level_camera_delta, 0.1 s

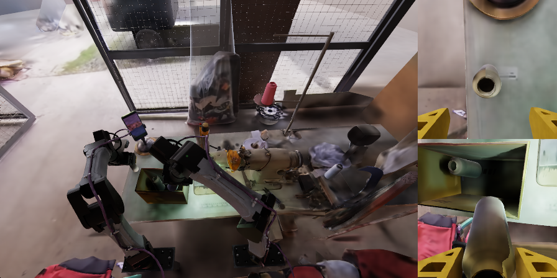R -136 570 279, -30 93 21, 95 30 5, 36. L -440 716 454, -2 92 38, 100 0 5, 62. Camera 1196, -1 77 64, 100 2 0

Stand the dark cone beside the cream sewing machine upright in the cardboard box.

R487493515509506503464 L496496503502503499501
